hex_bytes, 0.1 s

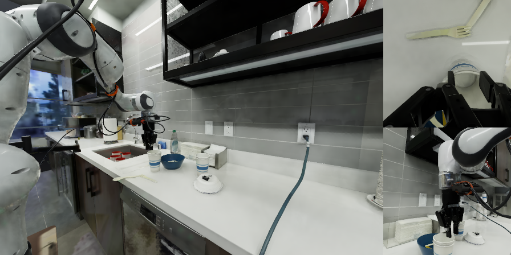R -262 200 757, 4 99 -10, -78 9 62, 36. Camera 359, 0 9 100, 100 0 0

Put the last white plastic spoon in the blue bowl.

8B78298117E17FD88996E
